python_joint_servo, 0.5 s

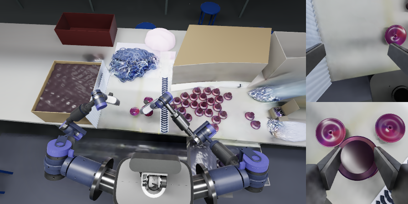R joints 146 -98 -118 -69 19 90 8, 518 90 129, 37 33 -87, 66 -75 0, 43. L joints 45 63 -56 -114 -39 115 -49, 506 334 205, 34 -6 -94, -21 -98 -1, 89. Camera -103 4 1314, 50 2 -87, 6 -100 1
right.servo_j([2.541, -1.717, -2.063, -1.207, 0.323, 1.576, 0.148])
right.gripper.move(0.043)
left.servo_j([0.789, 1.101, -0.986, -1.982, -0.687, 2.011, -0.847])
left.gripper.move(0.089)

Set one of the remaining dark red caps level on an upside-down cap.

right.servo_j([2.589, -1.770, -2.075, -1.081, 0.334, 1.504, 0.112])
right.gripper.move(0.001)
left.servo_j([0.794, 1.119, -1.004, -1.975, -0.676, 2.025, -0.830])
left.gripper.move(0.090)
